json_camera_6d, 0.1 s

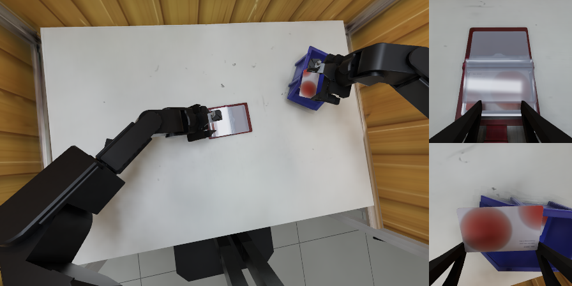R 325 -181 564, -19 -3 98, 22 -97 2, 84. L -10 -65 602, 61 -8 79, 17 98 -4, 48. Camera 612, 14 -6 -99
{"right": {"position": [0.325, -0.181, 0.564], "rotation": [-0.957, -0.223, -0.187, 0.224, -0.974, 0.015], "gripper": 0.084}, "left": {"position": [-0.010, -0.065, 0.602], "rotation": [0.777, -0.162, -0.609, 0.174, 0.984, -0.040], "gripper": 0.048}}

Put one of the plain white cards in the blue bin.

{"right": {"position": [0.364, -0.216, 0.559], "rotation": [-0.936, -0.302, -0.181, 0.311, -0.950, -0.027], "gripper": 0.073}, "left": {"position": [-0.012, -0.067, 0.602], "rotation": [0.776, -0.165, -0.608, 0.180, 0.983, -0.038], "gripper": 0.047}}
